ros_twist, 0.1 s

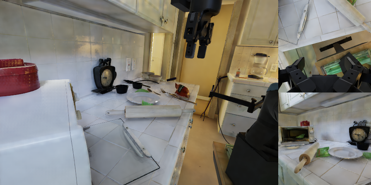R -3 329 305, -1 1 -100, 75 -66 -2, 85. Camera -410 495 317, 95 -2 -31, 0 -100 6

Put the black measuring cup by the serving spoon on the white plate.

twist: {linear: {x: 0.076, y: 0.010, z: -0.043}, angular: {x: 0.00, y: 0.00, z: 0.00}}
gripper: {position: 0.085}
